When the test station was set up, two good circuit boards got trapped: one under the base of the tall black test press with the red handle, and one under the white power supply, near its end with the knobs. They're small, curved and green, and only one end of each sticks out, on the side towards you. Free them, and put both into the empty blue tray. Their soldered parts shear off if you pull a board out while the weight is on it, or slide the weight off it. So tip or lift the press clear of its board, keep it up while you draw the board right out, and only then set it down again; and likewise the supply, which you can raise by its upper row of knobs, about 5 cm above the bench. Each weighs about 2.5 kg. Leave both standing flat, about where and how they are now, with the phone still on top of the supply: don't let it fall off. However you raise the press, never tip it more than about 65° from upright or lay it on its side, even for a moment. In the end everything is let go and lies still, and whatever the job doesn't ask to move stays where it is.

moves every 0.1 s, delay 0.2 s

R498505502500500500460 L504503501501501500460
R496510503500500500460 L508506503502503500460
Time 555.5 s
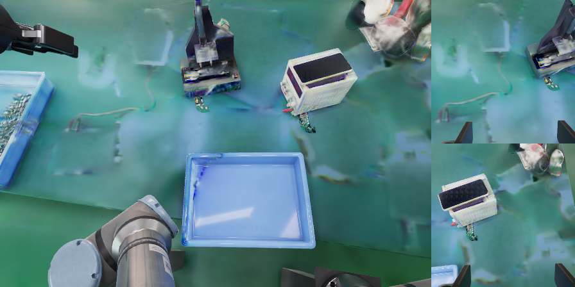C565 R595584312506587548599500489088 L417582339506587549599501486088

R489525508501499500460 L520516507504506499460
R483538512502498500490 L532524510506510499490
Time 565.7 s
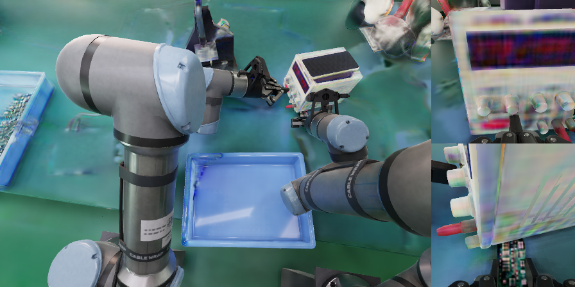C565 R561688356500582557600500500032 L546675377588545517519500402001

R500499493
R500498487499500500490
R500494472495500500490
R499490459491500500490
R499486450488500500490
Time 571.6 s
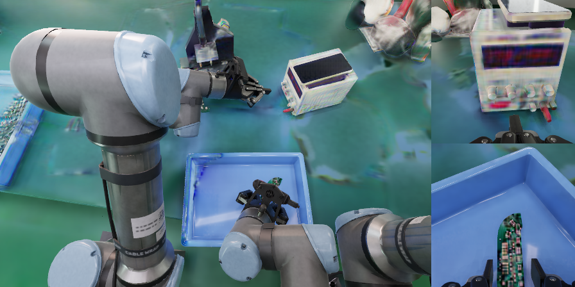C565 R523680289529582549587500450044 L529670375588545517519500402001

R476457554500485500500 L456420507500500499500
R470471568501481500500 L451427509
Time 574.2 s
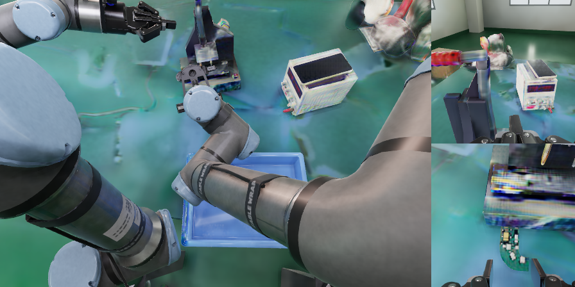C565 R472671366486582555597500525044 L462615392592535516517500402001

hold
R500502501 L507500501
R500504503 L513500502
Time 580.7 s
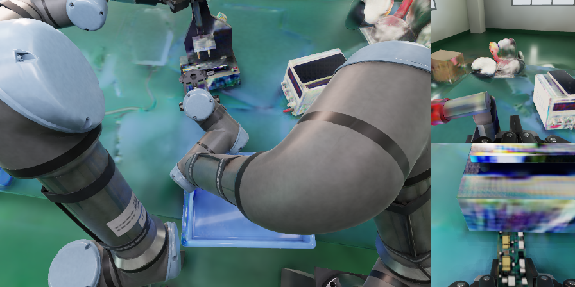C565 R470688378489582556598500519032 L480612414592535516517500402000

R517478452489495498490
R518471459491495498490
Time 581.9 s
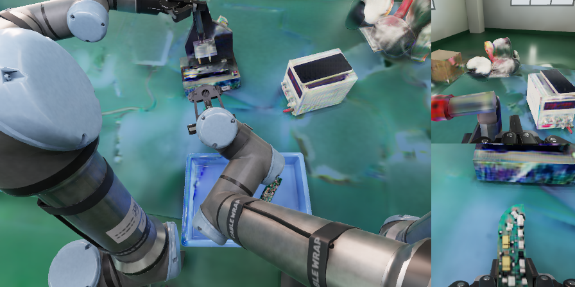C565 R482667342489586550598499522032 L482614406592535516517500402000

R512502398504508501490 L499504484
R512502401504507501490 L496504483
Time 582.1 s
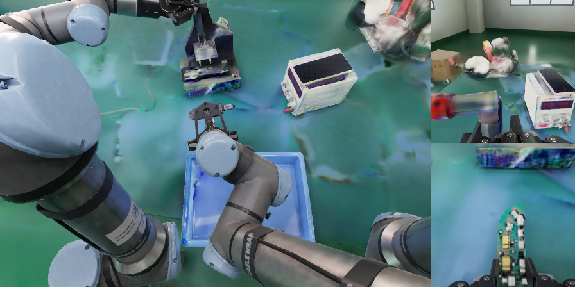C565 R483667329490585552598499519032 L482614403592535516517500402000

R511502413504506501490 L485502479
R510502424504505501490 L475501474
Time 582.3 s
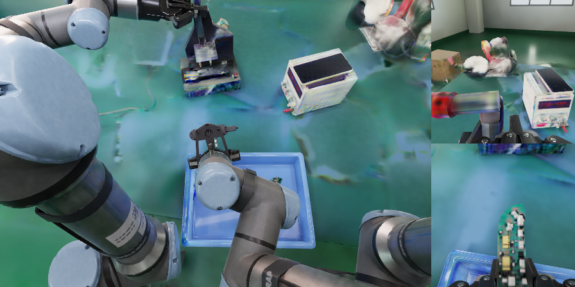C565 R484667320492584553599500516032 L483615402592535516517500402000

R508502442503504501490 L458497472499500499540
R506501457502503500490 L445494472499500499540
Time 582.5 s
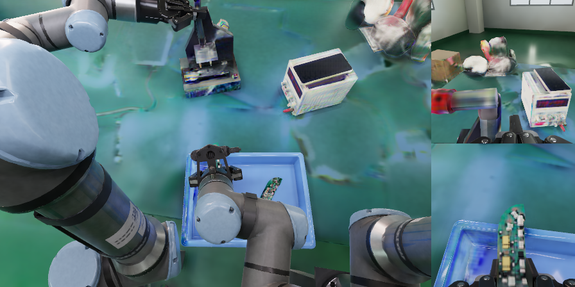C565 R486668305493583555599500513032 L481615399592535517517501402000

R504501473 L440492475499500499540
R503500484 L440490478500500500540
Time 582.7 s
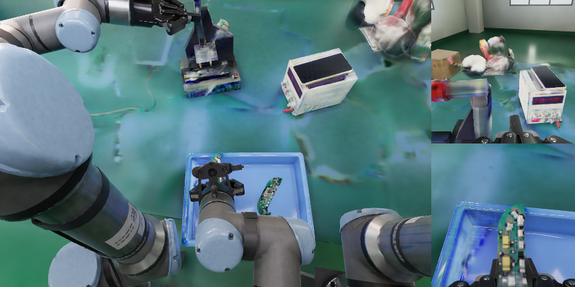C565 R487668297494583556599500511032 L477615396592535516517500402000

R502500492 L451490483500500500540
R501500496 L461492487500500500540
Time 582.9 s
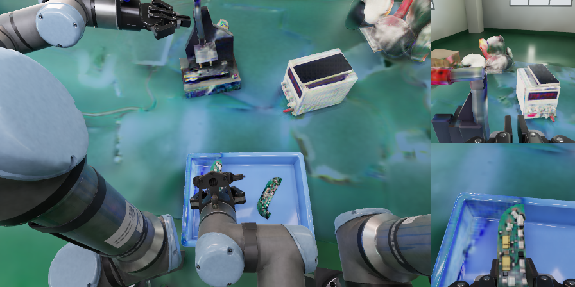C565 R487668294495582557600500510032 L469614393592534516517500402017

L475494492500500500540
L485496495500500500540
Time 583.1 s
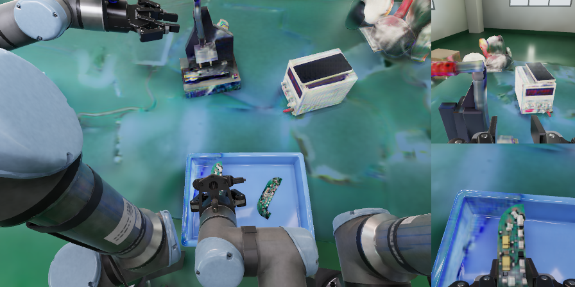C565 R487668292495582557600500510032 L464613391592534516517500402039

L492498497500500500540
L496499498500500500529
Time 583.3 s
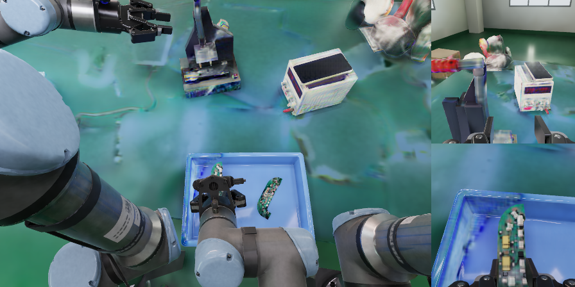C565 R487668292495582557600499510032 L459612390592534516517500402053

L498500499500500500515
L499500500500500500508
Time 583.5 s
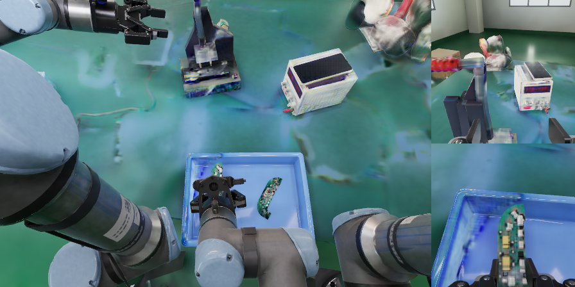C565 R487668292495582557600499510032 L458612389592534516517500402077

hold
hold
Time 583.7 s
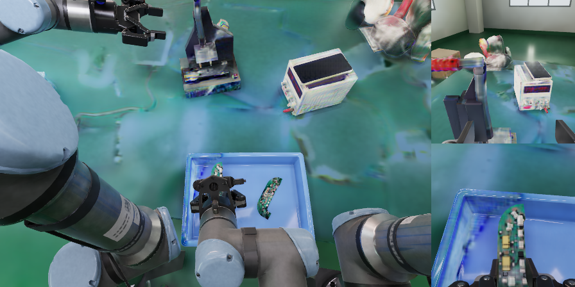C565 R487668292495582557600499510032 L458612389592534516517500402086

hold
R500506499
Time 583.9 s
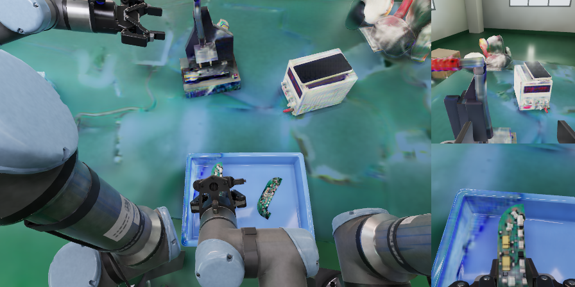C565 R487668292495582557600499510032 L458612389592534516517500402087

R500513497
R501529493
R501542489
R501546489
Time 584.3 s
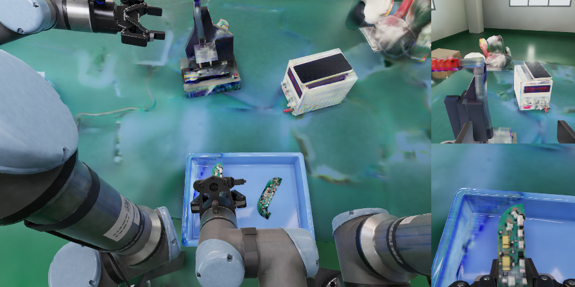C565 R487669292495582557600500510032 L458612389592534516517500402087

R501546490
R501538493
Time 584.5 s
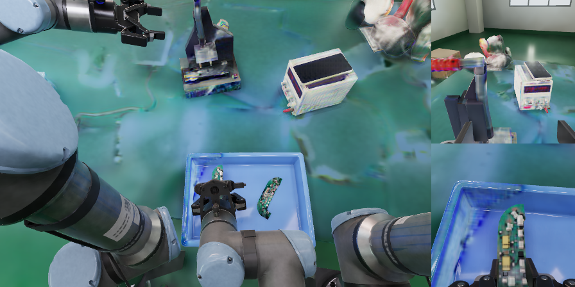C565 R487674291495582557600500510032 L458612389592535516518500402087

R501532496
R501521498
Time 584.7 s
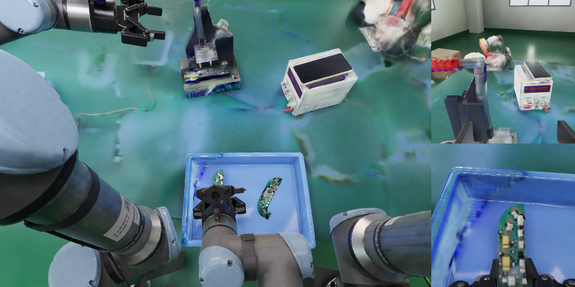C565 R488679289495582557600500510032 L458612389592535516517500402087

R501514499
R500507499
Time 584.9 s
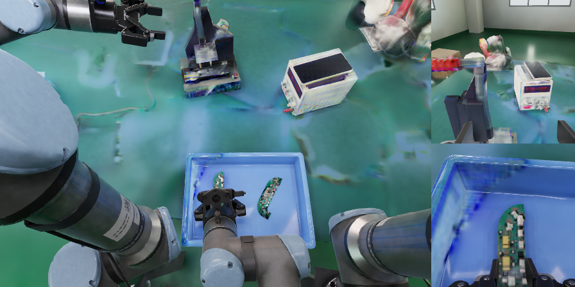C565 R488683289495582557600500510032 L458612389592535516517500402087

R500504499
R500502500
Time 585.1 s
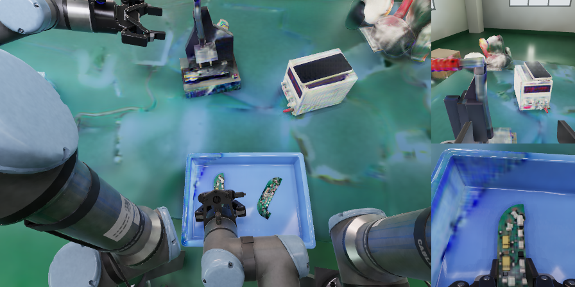C565 R488685289495582557600500510032 L458612389592535516517500402087

hold
hold
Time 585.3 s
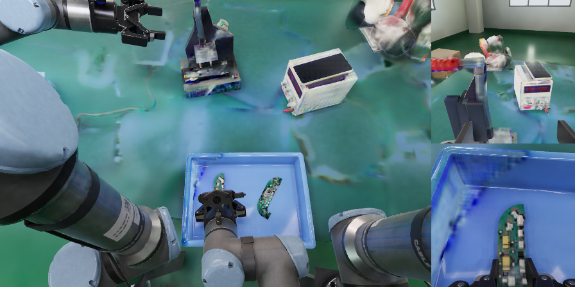C565 R488686289495582557600500510032 L458612389592534516517500402087

hold
R500500500500500500528
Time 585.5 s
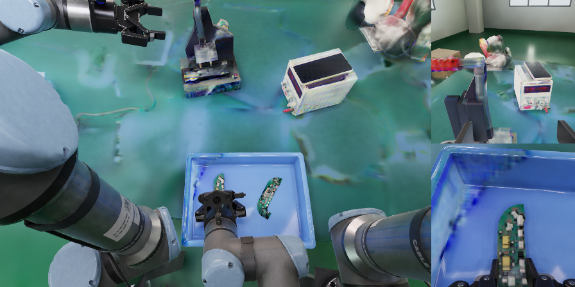C565 R488686289495582557600500510032 L458612389592534516517500402087

R500500500500500500528
R500499500500500500528
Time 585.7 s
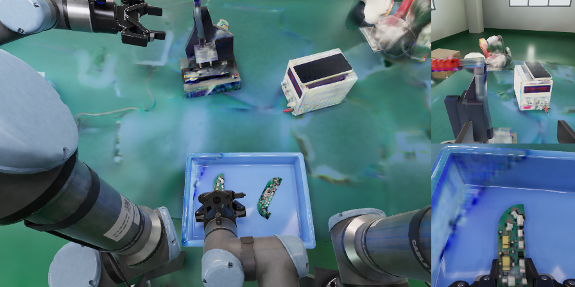C565 R488686289495582557600500510032 L458612389592534516517500402087

R500498500500500500528
R500492500500500500526
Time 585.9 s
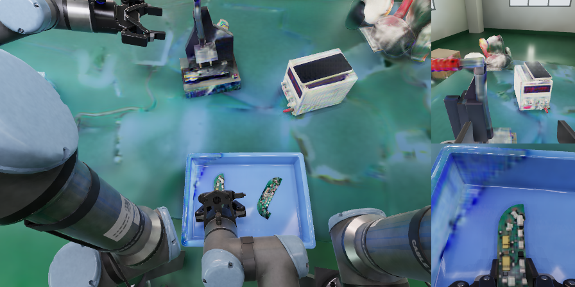C565 R488686289495582557600500510033 L458612389592534516517500402087

R500487500500500500512
R500471500
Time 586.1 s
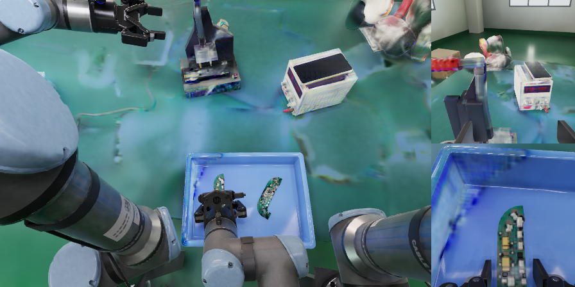C565 R488686289495582557600500510048 L458612389592534516517500402087

R499457500
R499440500500500501528
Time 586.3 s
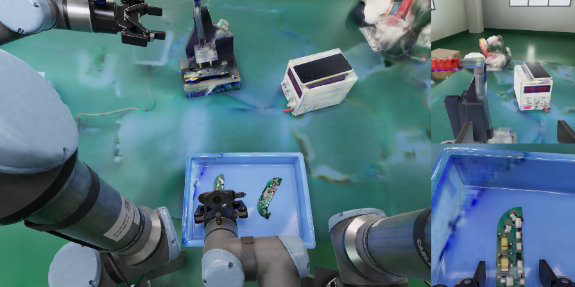C565 R488685289495582557600499510060 L458612389592534516517500402087

R499427500500500501528
R500427500500500501527
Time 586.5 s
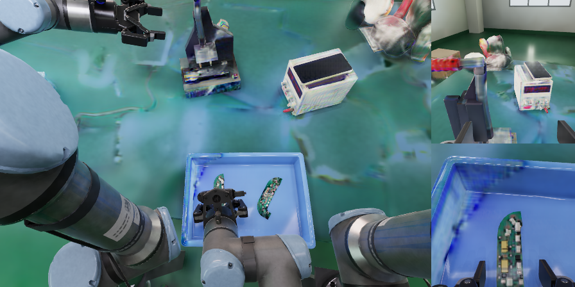C565 R488680289495582557600499510060 L458612389592534516517500402087

R500430499500500500527
R501444499500500500519
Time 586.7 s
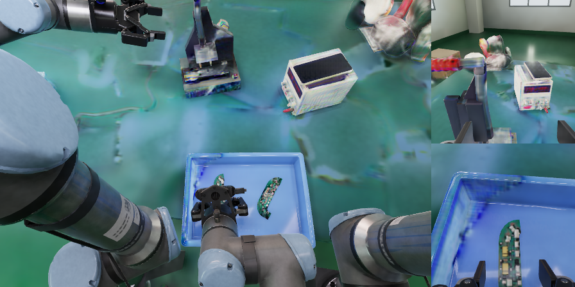C565 R488672289495582557600500510065 L458612389592534516517500402087

R500457499
R500472500
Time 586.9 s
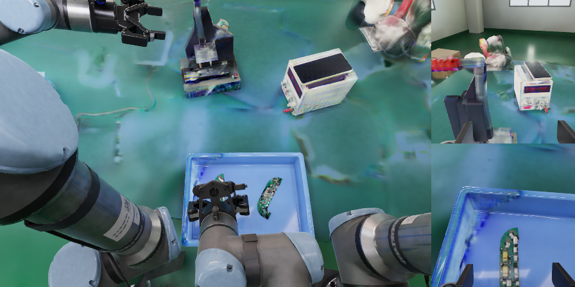C565 R488664289495582557600500510085 L458612389592534516517500402087

R500483500
R499490500
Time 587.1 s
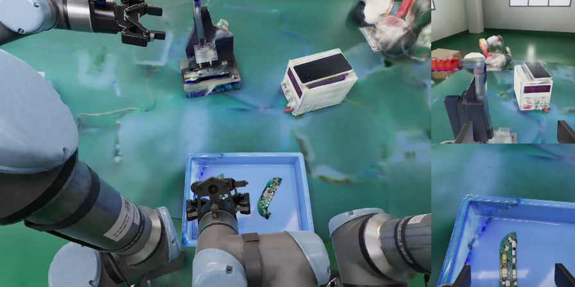C565 R488658289495582557600499510088 L458612389592534516517500402087

R499494500
R499496500
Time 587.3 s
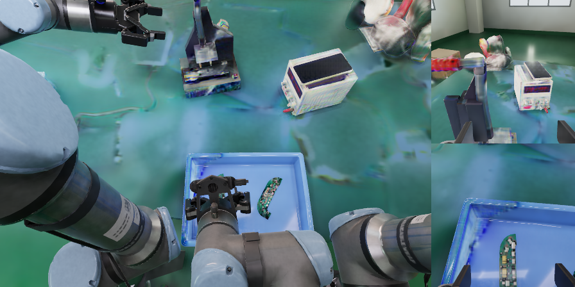C565 R488656289495582557600499510088 L458612389592534516517500402087

R499498500
hold
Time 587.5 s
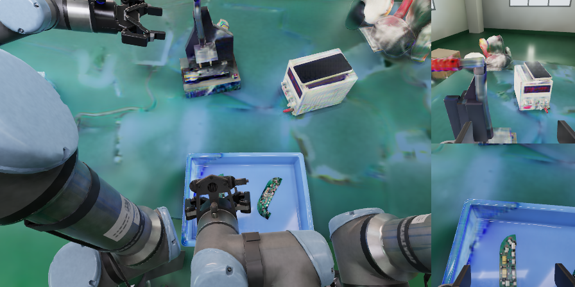C565 R488655289495582557600499510088 L458612389592534516517500402087

hold
hold
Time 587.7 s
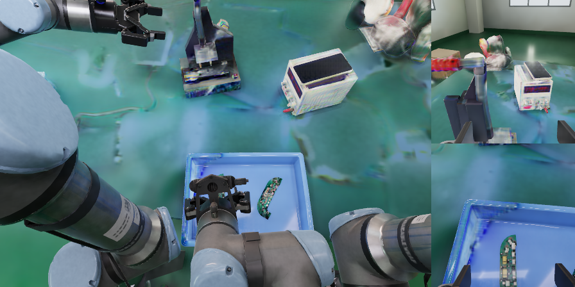C565 R488655289495582557600499510088 L458612389592534516517500402087

hold
hold
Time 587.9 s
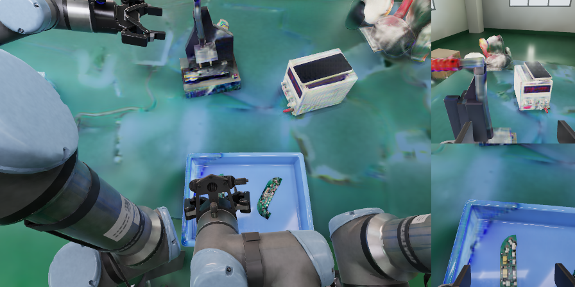C565 R488655289495582557600500510088 L458612389592534516517500402087

hold
hold
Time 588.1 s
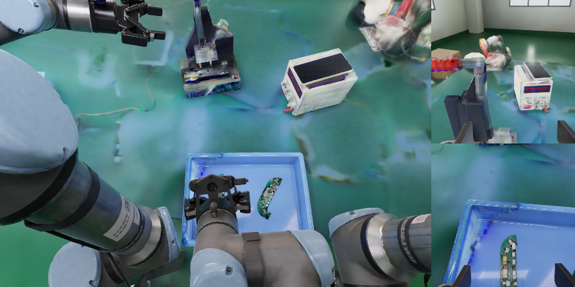C565 R488655289495582557600500510088 L458612389592534516517500402087

hold
hold
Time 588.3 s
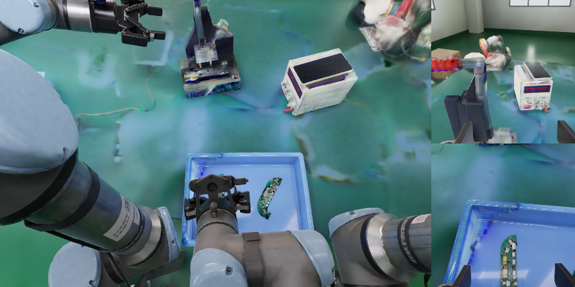C565 R488655289495582557600500510088 L458612389592534516517500402087

hold
hold
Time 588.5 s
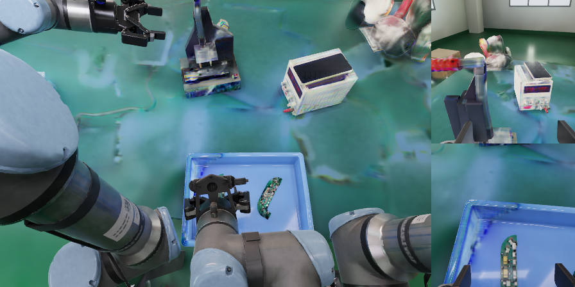C565 R488655289495582557600500510088 L458612389592534516517500402087

hold
hold
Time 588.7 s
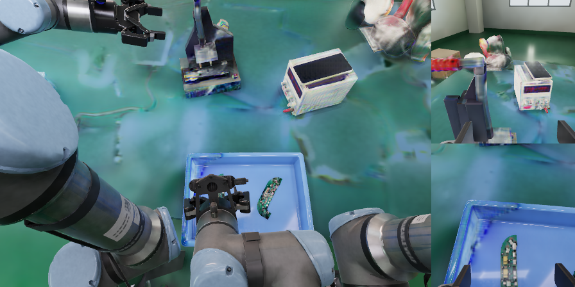C565 R488655289495582557600500510088 L458612389592534516517500402087

hold
hold
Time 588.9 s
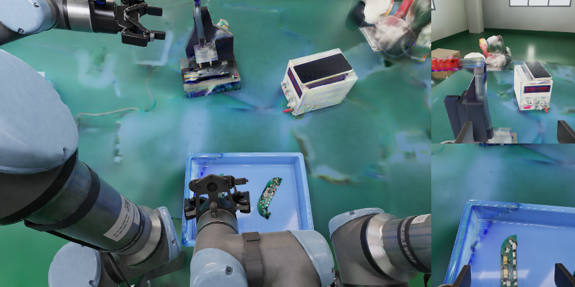C565 R488655289495582557600500510088 L458612389592534516517500402087

done
